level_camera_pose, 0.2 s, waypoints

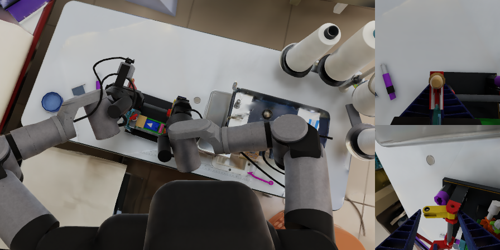R -40 1061 251, -4 84 54, -30 50 -81, 65. L -182 1050 313, 17 84 51, 95 0 -31, 12. Camera 1159, 0 98 18, 100 0 0
R490765313496584554470550419065 L455763328517584551595500469012

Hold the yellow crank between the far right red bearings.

R490766312496585553470550418074 L455763328517584551595500469000
